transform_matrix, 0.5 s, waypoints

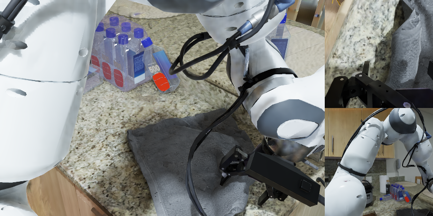R 477 -108 51, -10 35 -93, -22 90 37, 85. Camera -97 -258 701, 69 42 -60, 52 -85 0
matrix: -0.971 -0.221 -0.096 0.477 -0.241 0.904 0.353 -0.108 0.009 0.366 -0.931 0.051; gripper: 0.085

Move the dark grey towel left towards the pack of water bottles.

matrix: -0.970 -0.221 -0.097 0.477 -0.241 0.901 0.361 -0.103 0.007 0.373 -0.928 0.042; gripper: 0.086
